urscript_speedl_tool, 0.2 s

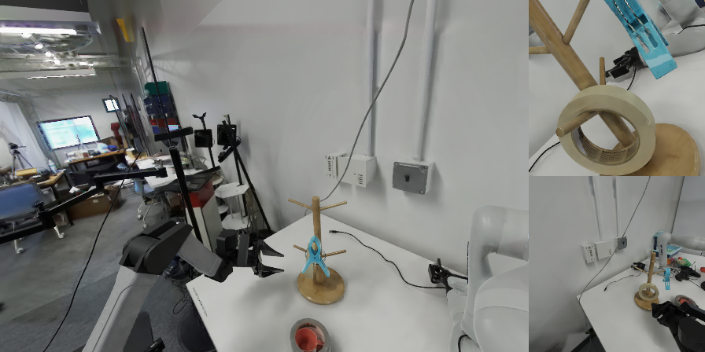R -13 535 589, 99 7 -10, -13 52 -85, 47. Camera 641, -4 33 94, 99 13 0

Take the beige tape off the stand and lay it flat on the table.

speedl(in_tool([-0.019, -0.007, 0.012, -0.05, 0.03, 0.03]), a=5)
rq_move(92)
